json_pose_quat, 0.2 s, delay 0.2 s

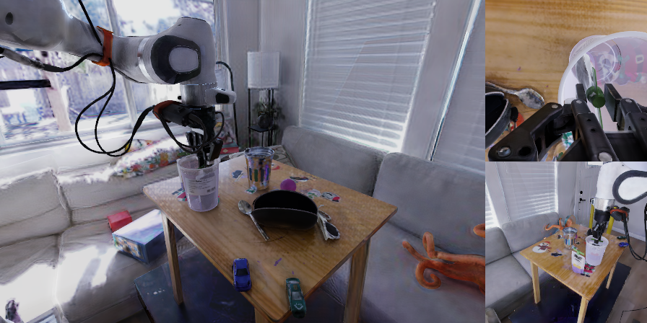R 493 56 128, 0 0 -100, 3 100 0, 26. Camera 133 -456 400, 64 66 -39, 71 -71 -2
{"arm": {"position": [0.493, 0.056, 0.128], "rotation": [0.002, 0.014, 1.000, 0.001], "gripper": 0.026}}

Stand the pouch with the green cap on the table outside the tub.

{"arm": {"position": [0.495, 0.061, 0.126], "rotation": [0.000, 0.027, 1.000, -0.002]}}
